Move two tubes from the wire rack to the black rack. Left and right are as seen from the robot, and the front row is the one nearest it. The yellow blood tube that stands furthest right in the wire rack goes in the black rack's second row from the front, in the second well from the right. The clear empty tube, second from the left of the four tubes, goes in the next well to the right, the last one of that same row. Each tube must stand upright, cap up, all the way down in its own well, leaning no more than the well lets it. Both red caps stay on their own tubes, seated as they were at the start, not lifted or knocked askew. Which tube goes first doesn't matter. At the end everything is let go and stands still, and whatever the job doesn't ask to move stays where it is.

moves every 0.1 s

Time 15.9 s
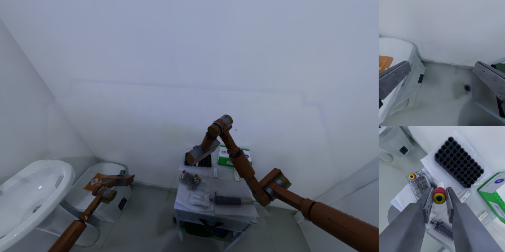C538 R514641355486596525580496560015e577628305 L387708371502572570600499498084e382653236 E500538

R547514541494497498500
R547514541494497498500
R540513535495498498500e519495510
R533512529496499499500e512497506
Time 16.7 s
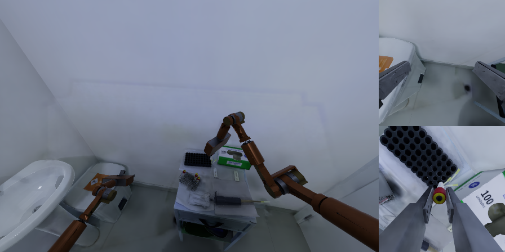C538 R536653375489598515577499564015e590627310 L387708371502572570600499498084e382653236 E500538

R500508500e495505493
R501503500e494503495
hold
hold
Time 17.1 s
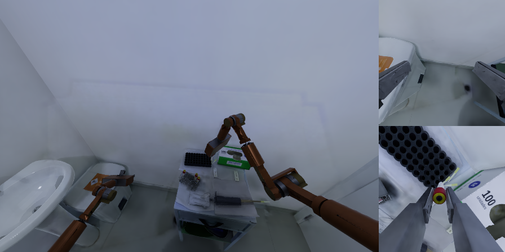C538 R537655375489598515577499564015e590628309 L387708371502572570600499498084e382653236 E500538

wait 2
R497501499498500501500
R495501498495500502500
R495505499496500501500
R497507500
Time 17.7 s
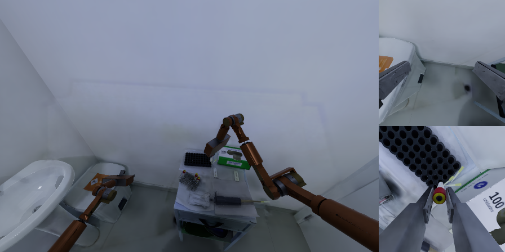C538 R535657375488599511577503563015e588628309 L387708371502572570600499498084e382653236 E500538

R499509499
R499510500e493504493
R499510500e492504492
R499509499
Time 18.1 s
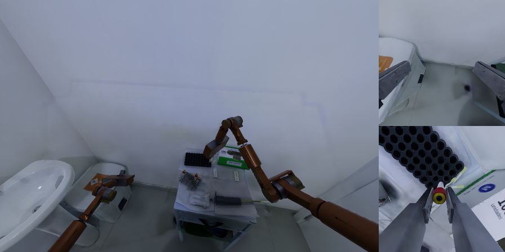C538 R535660375488599511577502564015e587629307 L387708371502572570600499498084e382653236 E500538

R500505499
hold
hold
hold
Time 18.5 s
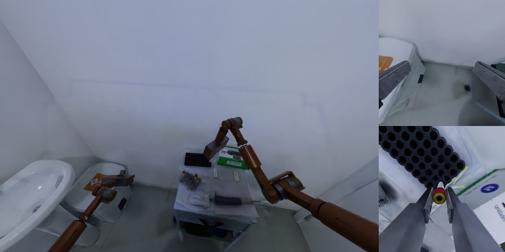C538 R535661375488599511577503564015e587630306 L387708371502572570600499498084e382653236 E500538

R500500500499500500515
R500500500499500500515
R500500501500500500505
hold
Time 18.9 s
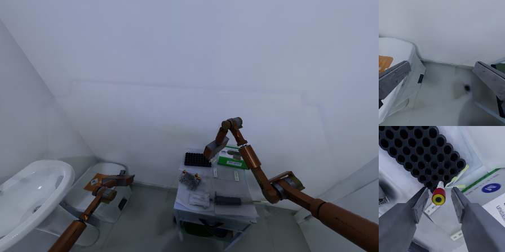C538 R535662375488599510577503564030e586629307 L387708371502572570600499498084e382653236 E500538

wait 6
R500494500
R500488500
R499478499
R498469498
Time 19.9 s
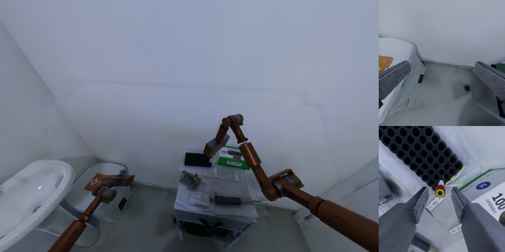C538 R535655374488599510577503564030e585628308 L387708371502572570600499498084e382653236 E500538

R492474489502502502500
R487484480503503503500e486508486
R479494465504503504500e483518472
R473498456505505505500
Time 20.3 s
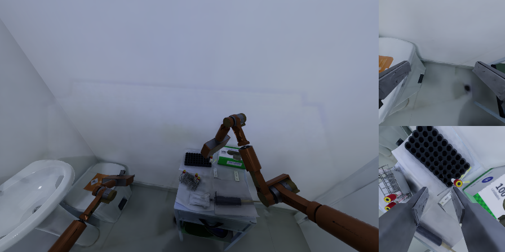C538 R529648367484597516579503561030e581630304 L387708371502572570600499498084e382653236 E500538

R470500450505505505500
R469500450505505506500
R473500456505504505500
R478500462504504504500e498513475
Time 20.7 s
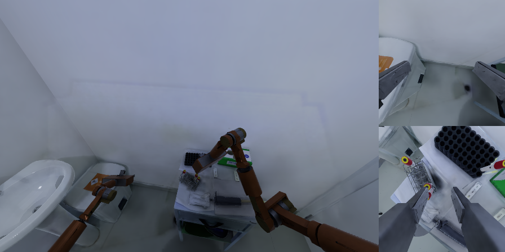C538 R516648344477594525583506555030e574639287 L387708371502572570600499498084e382653236 E500538

R485500475503503503500e505507489
R491500485
R497500494
hold
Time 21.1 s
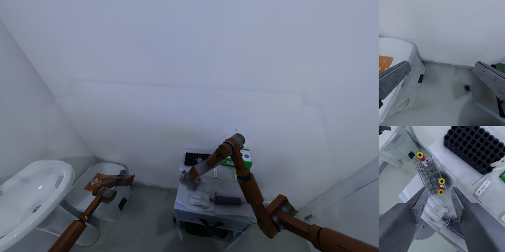C538 R512648339476593527584506554030e575641284 L387708371502572570600499498084e382653236 E500538

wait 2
R500504499
R501509498
R502517497499501499500
R501523497e517505500
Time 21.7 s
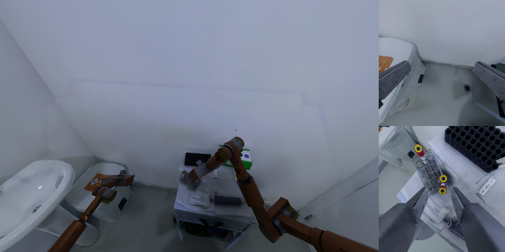C538 R512652338476593527584506553030e577643281 L387708371502572570600499498084e382653236 E500538

R499524499e519504502
R499523503
R499518502
R499513501
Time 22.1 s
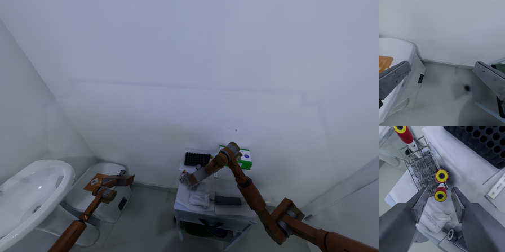C538 R512661338477594527585506553030e582645281 L387708371502572570600499498084e382653236 E500538

R499506500e506499505
Re505498506
hold
hold
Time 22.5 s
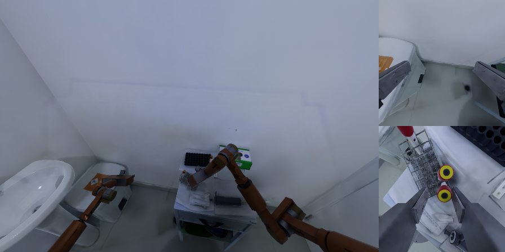C538 R511663337477594526584506553030e584645281 L387708371502572570600499498084e382653236 E500538

hold
R501500503
R502499504501500499500
R502499504503500498500
R502499505503500498500
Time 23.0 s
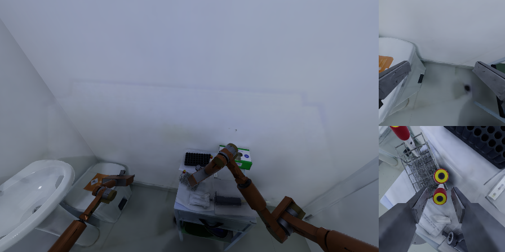C538 R512662339479594528585504553030e584645282 L387708371502572570600499498084e382653236 E500538

R501499503501500499495e506498508
R500499501500500500495e506498507
R500500500500500500493
R500500500500500500493
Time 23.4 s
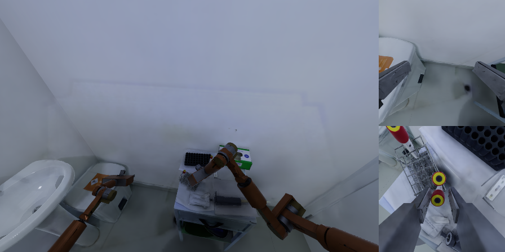C538 R512662340479593529585503553021e585644284 L387708371502572570600499498084e382653236 E500538

R500500500500500500493
R500500500500500500493
R500500500500500500493
R500500500500500500494
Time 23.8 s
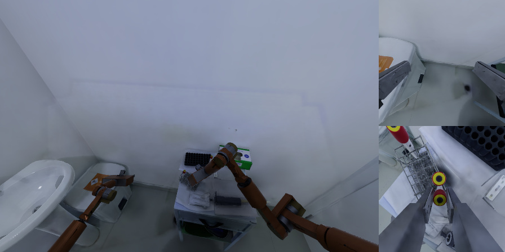C538 R512662340479593529585503553015e585644284 L387708371502572570600499498084e382653236 E500538

R500500500500500500494
R500500500500500500495
R500500500500500500507
R501493499
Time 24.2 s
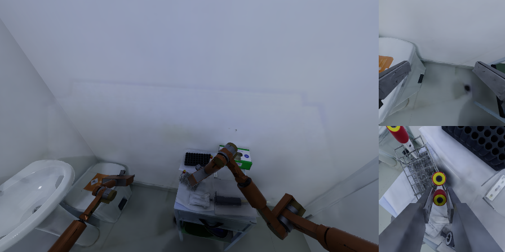C538 R512662340479593529585503553015e585644284 L387708371502572570600499498084e382653236 E500538

R501487498
R502473497
R504462496
R504456497
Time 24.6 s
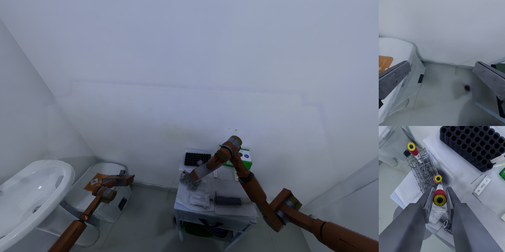C538 R514650339480594529585502553015e583640290 L387708371502572570600499498084e382653236 E500538

R504453497500498500500
R507466508500492499500e497481530
R509480520499486497500
R513498536498478495500
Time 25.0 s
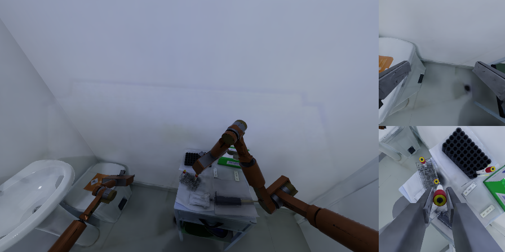C538 R516638343478595524574501567015e582632302 L387708371502572570600499498084e382653236 E500538

R515509548497471494500
R519515555496469493500
R519515558497467493500e514473532
R517515550497472494500e505476524
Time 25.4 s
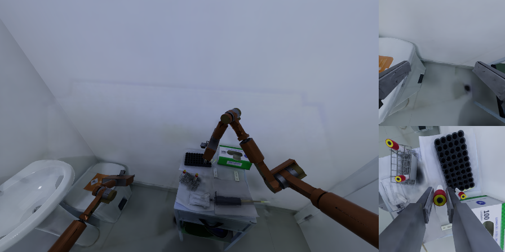C538 R525645366481598509536499593015e591623315 L387708371502572570600499498084e382653236 E500538

R513514540497478495500
R510515525499486497500
R508517513499493498500
R506517504499497499500e496508492
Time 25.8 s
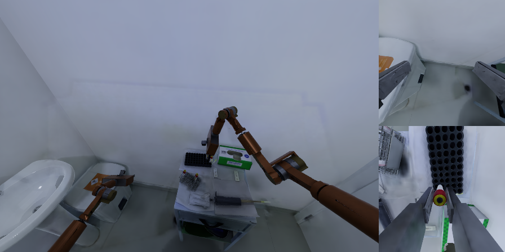C538 R528651375484599503517500599015e592618320 L387708371502572570600499498084e382653236 E500538

R505515501e494512488
R503510499
R500503499
hold
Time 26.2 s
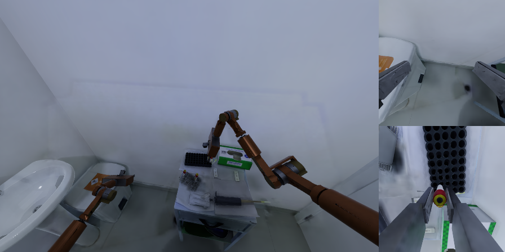C538 R530655375484599503517500598015e591621317 L387708371502572570600499498084e382653236 E500538

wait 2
R500502500502500501500
R499505501504500501500
R500508501
R500510500
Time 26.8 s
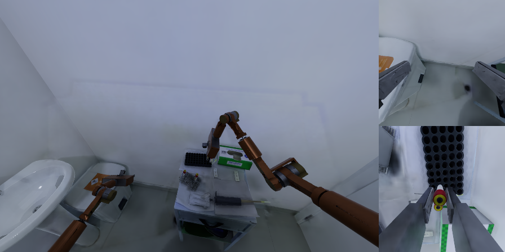C538 R529656376483598507517496598015e591623315 L387708371502572570600499498084e382653236 E500538

R500510499e493508490
R500510500e492509489
R499509499
R500508499
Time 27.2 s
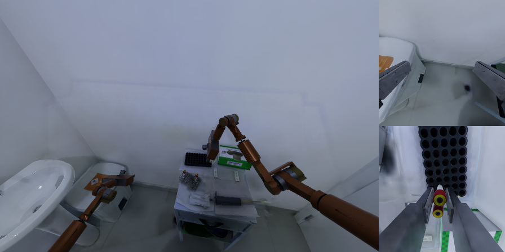C538 R529660376483598507517496598015e590625313 L387708371502572570600499498084e382653236 E500538

R500505499
hold
hold
hold
R500502501
